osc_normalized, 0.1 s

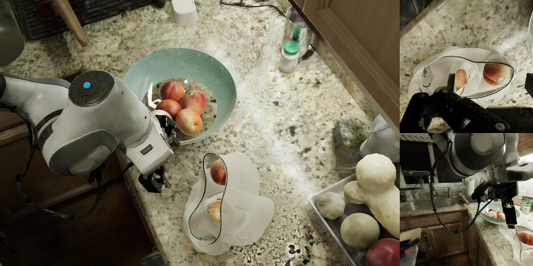R 530 -148 164, 30 -13 -95, 79 59 17, 88. Camera 257 -536 1067, 35 39 -85, 74 -67 0

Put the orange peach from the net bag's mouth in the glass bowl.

[0.032, -0.020, -0.035, 0.001, -0.010, -0.033, -1.00]
